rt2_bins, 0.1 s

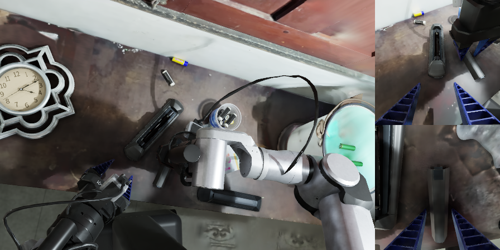R 262 -44 13, 0 0 -100, -45 -89 0, 47. L 251 101 78, 59 -58 -57, -70 -72 1, 62. Camera 297 200 866, 8 -34 -94, -3 -94 33

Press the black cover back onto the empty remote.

0 128 128 127 128 128 128 243 128 128 128 128 128 128 102
